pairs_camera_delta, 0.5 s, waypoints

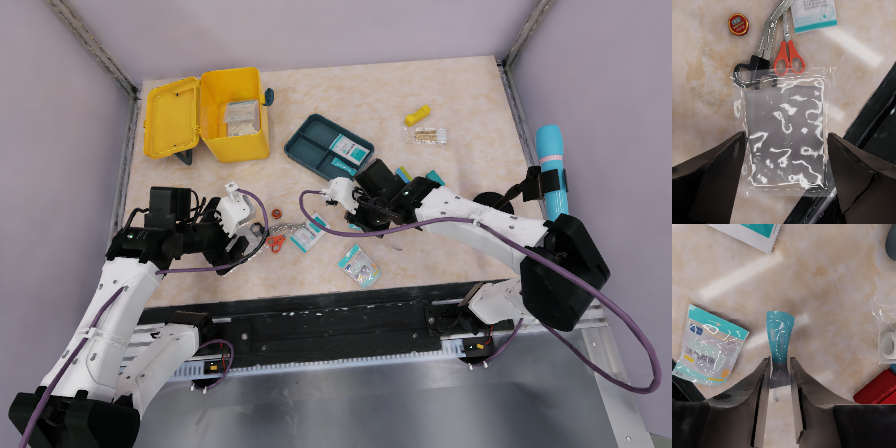R 74 5 820, -42 16 89, 35 -88 32, 20. L -224 45 758, 53 -4 85, 58 74 -33, 74. Camera 840, -2 -34 -94

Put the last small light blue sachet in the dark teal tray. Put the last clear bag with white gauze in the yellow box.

R: position x=-22 y=-67 z=-1 rotation rx=+1.1 ry=+0.4 rz=+4.6 grip=-20 | L: position x=-18 y=-103 z=-9 rotation rx=+4.3 ry=-1.9 rz=-12.8 grip=-41
